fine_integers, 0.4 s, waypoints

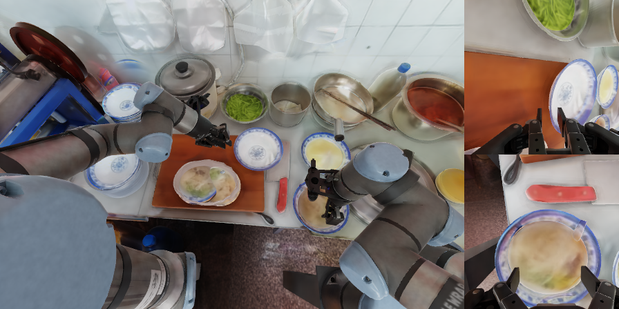R 258 -249 76, 0 0 -100, 100 -9 0, 88. L 437 75 104, 5 -58 -81, 8 -81 59, 26. Camera 73 0 744, 45 7 -89, 8 -100 -4
25797,-24913,7594,23207,21098,7,8759,43669,7489,10423,25133,1253,359,2603

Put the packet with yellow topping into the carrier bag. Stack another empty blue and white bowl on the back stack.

25656,-24924,4150,23211,21094,6,8724,43812,4797,7300,25112,1102,337,2640
